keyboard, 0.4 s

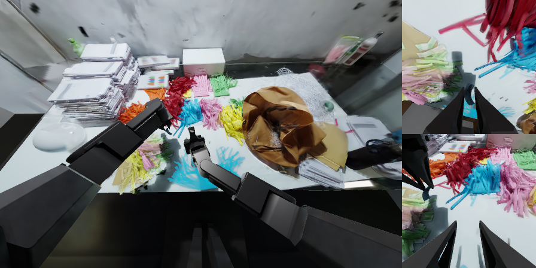R -54 551 285, -31 54 78, 94 3 35, 42. L -197 547 343, 5 100 -7, 81 0 59, 20. Base. Camera 641, 0 87 49, 100 0 0

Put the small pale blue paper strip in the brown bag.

R> a57 r4 s1 i5 q14 z12 L> a8 r3 w4 q1 x3
